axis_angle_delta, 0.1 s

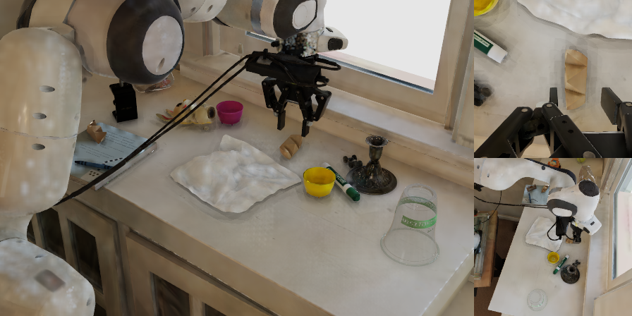R 661 -144 54, -1 0 -100, 10 99 0, 50. Camera -409 -484 696, 77 33 -54, 40 -92 0

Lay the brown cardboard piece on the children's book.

position: -0.3 0.2 -1.8; rotation: -0.20 -0.53 0.83 1.2; gripper: 5.0
